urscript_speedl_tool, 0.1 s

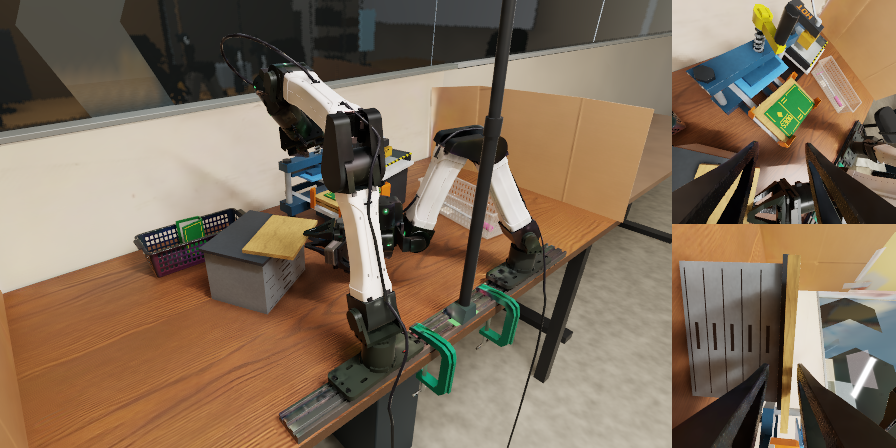R -66 497 856, -100 4 9, -4 -100 0, 29. L -50 325 991, 35 71 62, 93 -36 -10, 50. Camera 646, 0 47 88, 100 1 0

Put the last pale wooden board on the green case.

speedl(in_tool([0.000, 0.006, 0.023, 0.00, 0.00, 0.00]), a=5) # right
rq_move(178) # right
speedl(in_tool([0.000, 0.000, 0.000, 0.00, 0.00, 0.00]), a=5) # left
rq_move(116) # left
